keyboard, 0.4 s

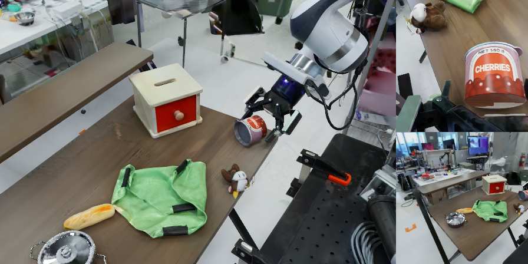R 141 584 693, -62 64 -45, -59 -1 81, 88. Camera 610, 0 64 77, 100 0 0

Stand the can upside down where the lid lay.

-
